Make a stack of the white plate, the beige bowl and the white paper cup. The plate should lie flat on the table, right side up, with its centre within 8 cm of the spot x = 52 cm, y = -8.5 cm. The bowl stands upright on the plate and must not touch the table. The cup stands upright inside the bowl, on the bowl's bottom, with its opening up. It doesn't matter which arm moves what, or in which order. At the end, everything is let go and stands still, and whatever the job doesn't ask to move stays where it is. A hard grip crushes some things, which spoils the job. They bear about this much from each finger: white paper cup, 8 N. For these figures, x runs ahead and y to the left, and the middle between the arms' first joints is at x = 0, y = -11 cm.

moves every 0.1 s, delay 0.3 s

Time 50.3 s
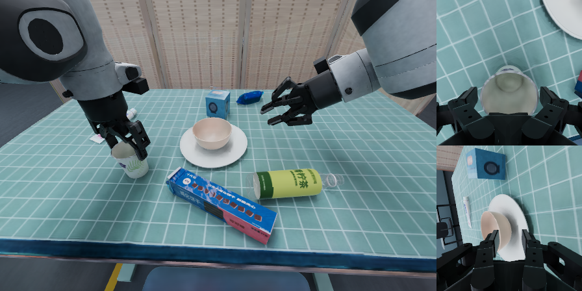C542 R532569350425562522559579483032e617463252 L444577324499600499591500460085e436430247

L501500498500500499479
L500500498500500500482
L500500498500500500491
hold
hold
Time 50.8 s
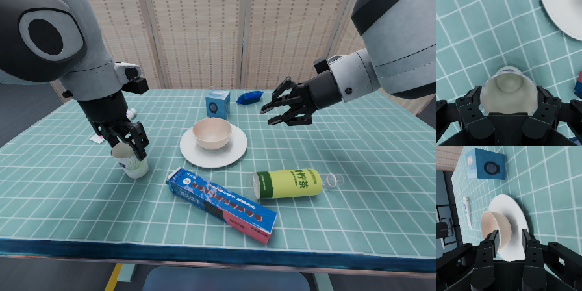C542 R532569350425562522559579483032e617463252 L444577324500600499591500460068e436430247

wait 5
L506478503
L513457507
L523451513
L531451519
L535458521
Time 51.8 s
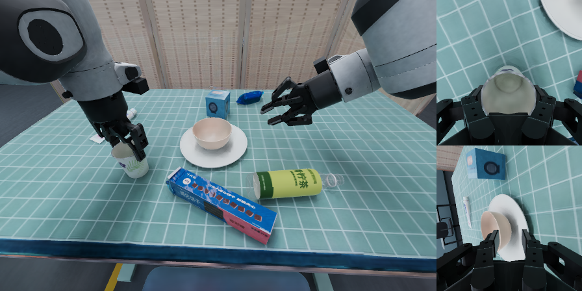C542 R532569350425562522559579483032e617463252 L445576323500600499591499459064e436429245

L526473515
L527481517
L529485519498499502500
L534485523498499502500
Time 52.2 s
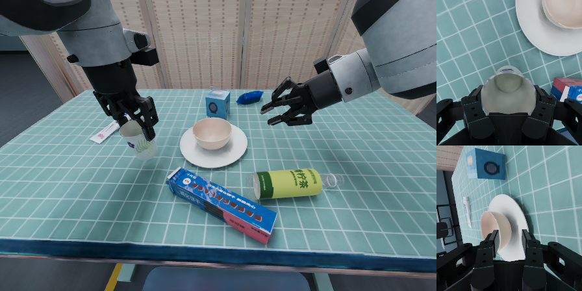C542 R532569350425562522559579483032e617463252 L455562328502600501591499458064e435428238

L527489520498499502500
L530492523497499502500
L532494525497498502500
L537493528497498502500
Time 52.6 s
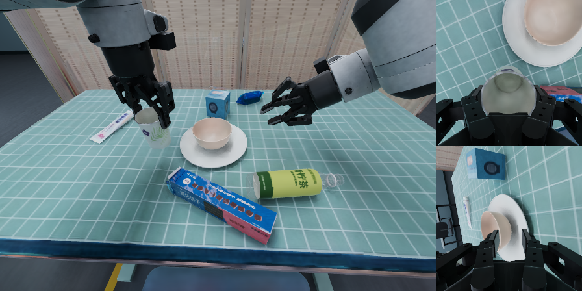C542 R532569350425562522559579483032e617463252 L463558331502600502591499458064e437428238

L530495524497498502500
L532496525497498502500
L533497526497498502500
L534497527497498502500
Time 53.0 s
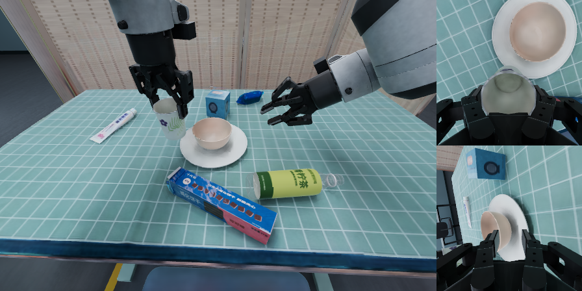C542 R532569350425562522559579483032e617463252 L474555337502600502591499458064e440429242

L530497524497498502500
L526502522498498502500
L521506519498498502500
L517508517498498502500
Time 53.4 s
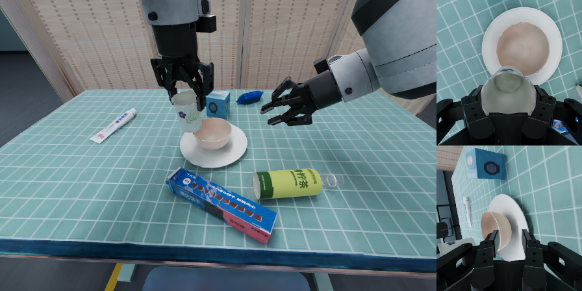C542 R532569350425562522559579483032e617463252 L484553342502600501591499458064e443430247

L514508516498499502500
L512507515498499502500
L511505514498499502500
L510504513498498502500
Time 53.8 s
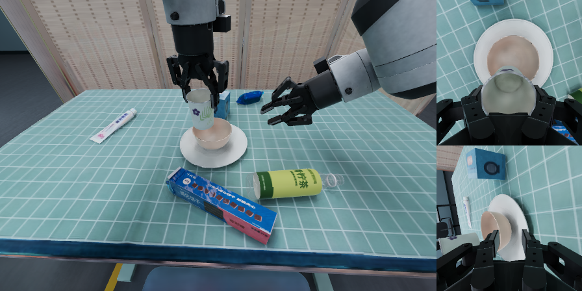C542 R532569350425562522559579483032e617463252 L490555345502600501591499458064e445432251

L509504512498498502500
L509504511498498502500
L507503510498498502500
L505502508498498502500
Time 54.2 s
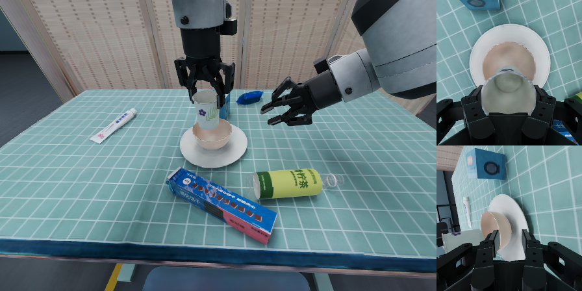C542 R532569350425562522559579483032e617463252 L493556347502600501591499458064e447433254

L502501507498499502500
L501500506499499502500
L500500506
L500500506
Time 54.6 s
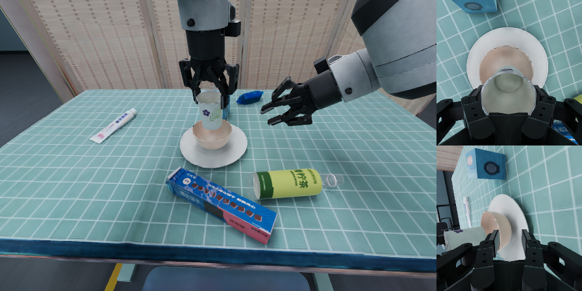C542 R532569350425562522559579483032e617463252 L494557348502600501591498458064e448434256

L500500505
L499501505
L499501503
L498501502
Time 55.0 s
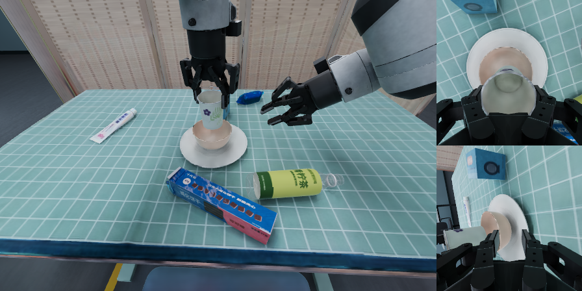C542 R532569350425562522559579483032e617463252 L495557348502600500591499459064e448434256

hold
L498499500
hold
hold
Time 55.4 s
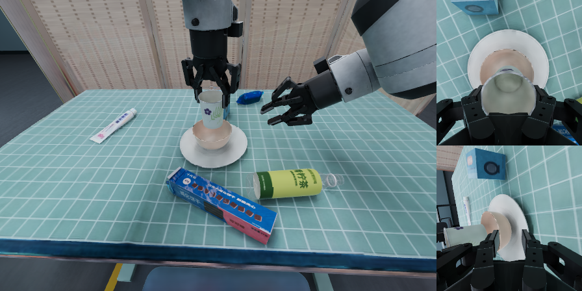C542 R532569350425562522559579483032e617463252 L495557349500600500591500459064e449435257

hold
hold
hold
hold
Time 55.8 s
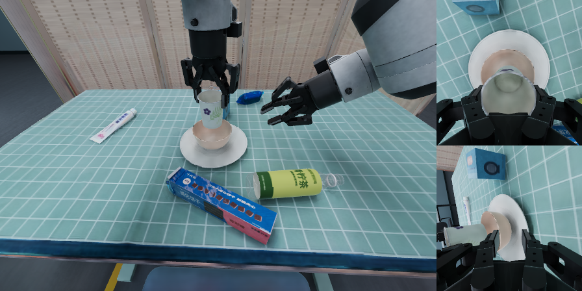C542 R532569350425562522559579483032e617463252 L495557349500600500591500459064e449435258

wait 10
L499501498
hold
L499515500
L498525500
L498530502
L500534505
L501533507
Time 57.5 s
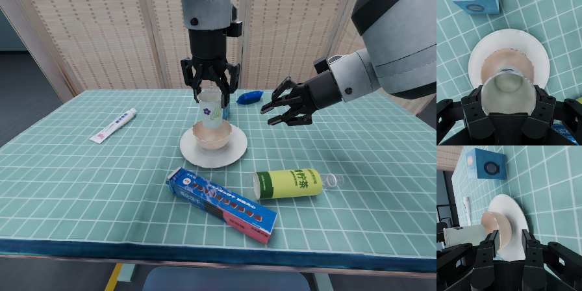C542 R532569350425562522559579483032e617463252 L494558349500600499591500459064e449435258

L502530508
L502526508
L502522508
L502516508
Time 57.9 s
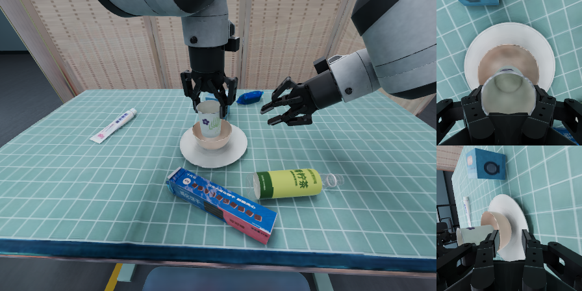C542 R532569350425562522559579483032e617463252 L493565348500600498591500459064e450436260

L502515508
L502515508
L502516507
L502518507
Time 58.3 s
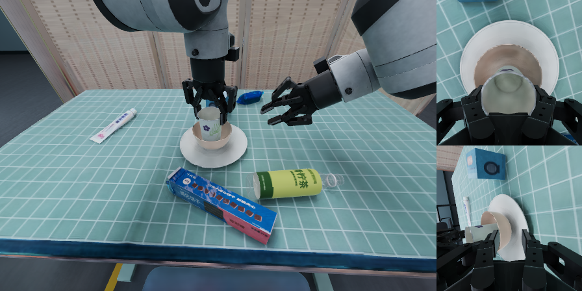C542 R532569350425562522559579483032e617463252 L494569348500600498591500459064e451438263

L501516507
L501513507
L501510507
L501508507
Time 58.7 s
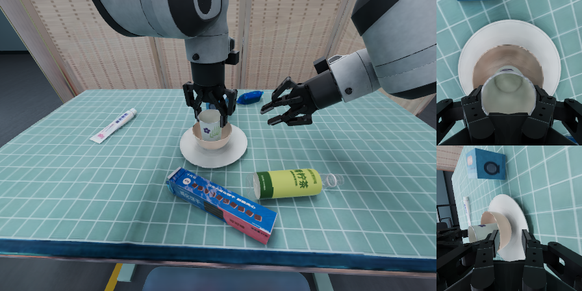C542 R532569350425562522559579483032e617463252 L494571348500600498591500459064e451439264

L501507507
L501507506
L500506505
L500503504
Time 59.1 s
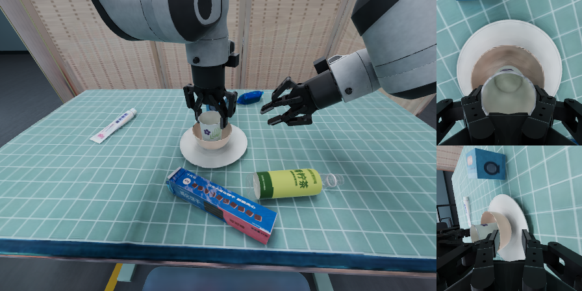C542 R532569350425562522559579483032e617463252 L494573348500600499591500459064e452439265

L500501503
L501499502
L501499502
L501499501
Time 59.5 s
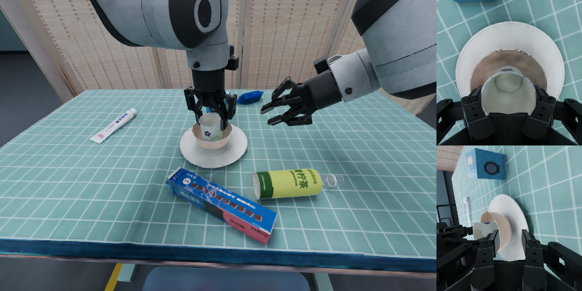C542 R532569350425562522559579483032e617463252 L494575349500600500591500459064e452440266

hold
hold
hold
hold
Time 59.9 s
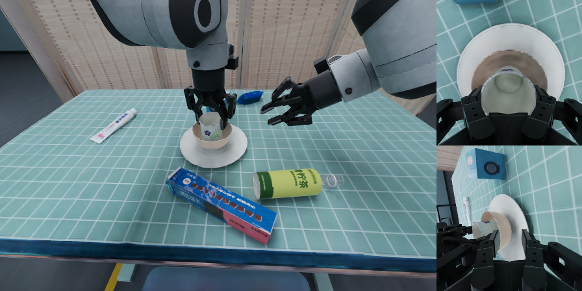C542 R532569350425562522559579483032e617463252 L494574350500600500591500459064e452440266

L501500499499500501521
L500499499499500501521
L500499499499500501519
L500499499499499500510
hold
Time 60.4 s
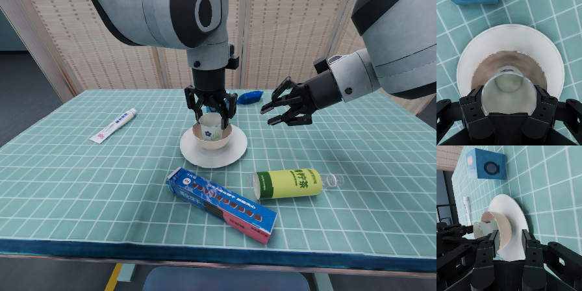C542 R532569350425562522559579483032e617463252 L494574350500600500591500459071e452440266

hold
hold
hold
hold
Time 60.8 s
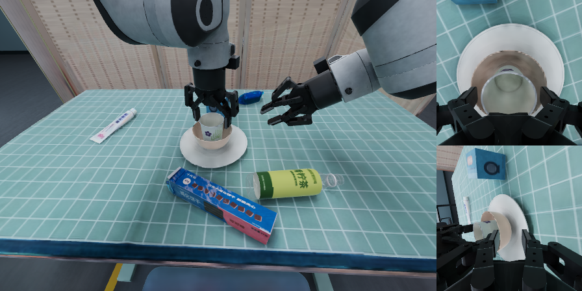C542 R532569350425562522559579483032e617463252 L494574350500600500591500459085e453440266

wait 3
L500480500
L500460500
L500441500
L500428498
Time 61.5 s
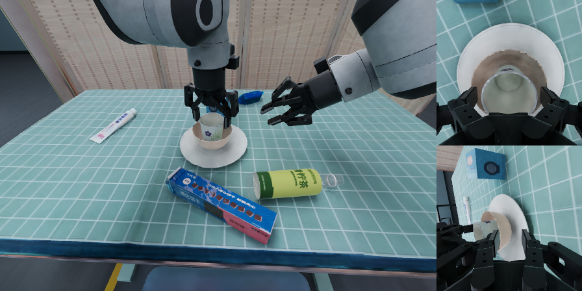C542 R532569350425562522559579483032e617463252 L494574350500600499591500459085e452440266

L499443495
L499464493
L499485492
L499498492
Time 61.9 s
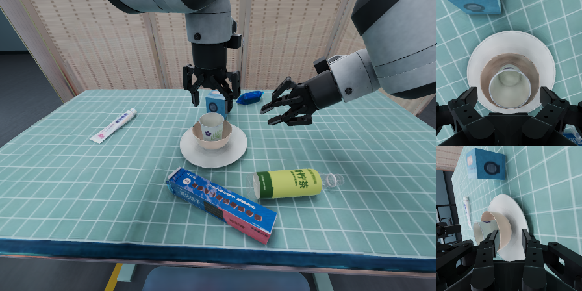C542 R532569350425562522559579483032e617463252 L494561352499600499591501459085e450437261

L500502492
L500502494
L500500496
L500498498
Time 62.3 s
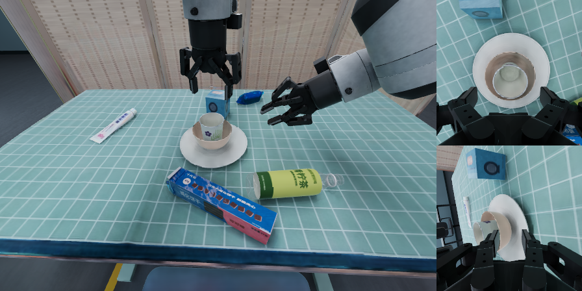C542 R532569350425562522559579483032e617463252 L494554351499600500592501460085e449435257

L500497499
L500496500
L500497500
hold
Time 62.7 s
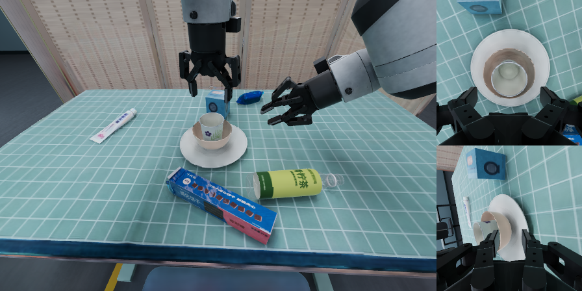C542 R532569350425562522559579483032e617463252 L494555350499600498592500460085e448435257

hold
hold
hold
hold
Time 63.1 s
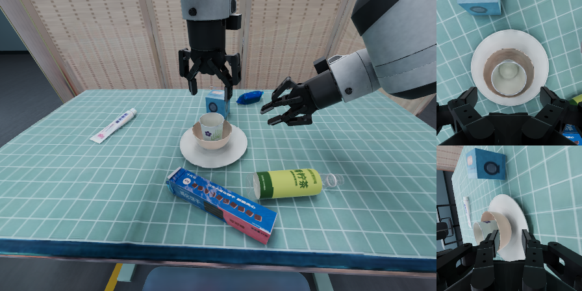C542 R532569350425562522559579483032e617463252 L494554349500600499591500459085e448434256

hold
hold
hold
hold
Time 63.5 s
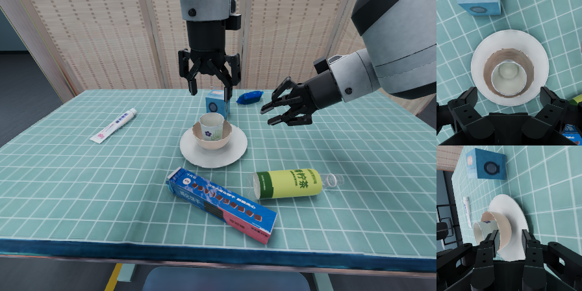C542 R532569350425562522559579483032e617463252 L494554349500600499591500459085e448434256

hold
hold
hold
hold
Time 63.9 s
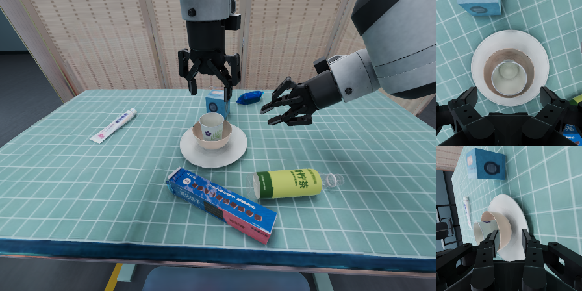C542 R532569350425562522559579483032e617463252 L494554349500600499591500459085e448434256

hold
hold
hold
hold
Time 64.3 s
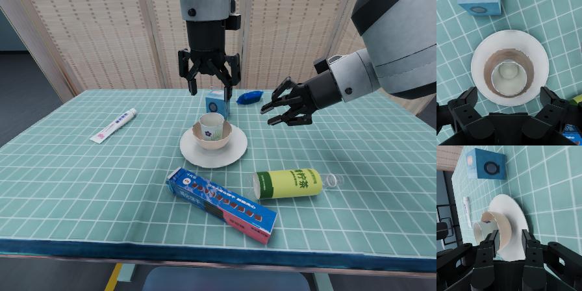C542 R532569350425562522559579483032e617463252 L494554349500600499591500459085e448434256

hold
hold
hold
hold
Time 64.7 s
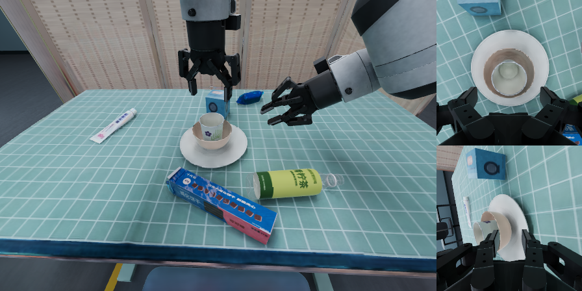C542 R532569350425562522559579483032e617463252 L494554349500600499591500459085e448434256

done
